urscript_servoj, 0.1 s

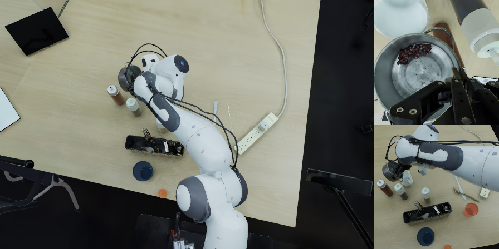R joints 0 63 38 -66 11 132 -69, 696 439 176, -7 66 -74, -97 14 22, 5. Camera 286 120 1284, 25 4 -97, 16 -99 0
servoj([0.0004, 1.0984, 0.6591, -1.1600, 0.1927, 2.3058, -1.1957])
rq_move(241)

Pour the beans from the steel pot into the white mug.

servoj([-0.0039, 1.1146, 0.6802, -1.1282, 0.2156, 2.2884, -1.2090])
rq_move(255)
